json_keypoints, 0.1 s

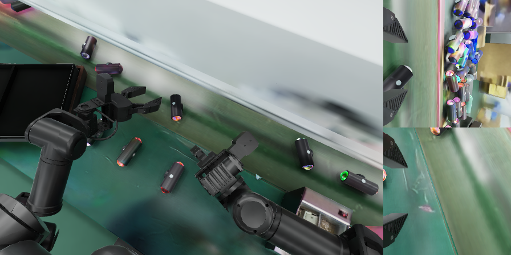R 365 58 68, 26 31 -92, -27 -89 -37, 75. L 481 330 110, 84 -22 -50, -17 -98 14, 76. Camera 178 -1 780, 36 20 -91, 49 -87 0
{"right": {"points": [333.7, 21.7, 178.0, 377.8, 100.5, 85.8, 352.1, 16.2, 50.4]}, "left": {"points": [380.3, 356.0, 170.2, 473.1, 283.3, 117.2, 489.1, 377.1, 103.7]}}

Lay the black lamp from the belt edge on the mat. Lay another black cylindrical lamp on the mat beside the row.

{"right": {"points": [357.7, -1.5, 171.9, 411.2, 74.6, 82.2, 376.1, -6.0, 44.0]}, "left": {"points": [384.9, 351.4, 176.7, 475.8, 279.6, 119.4, 489.2, 373.2, 103.6]}}
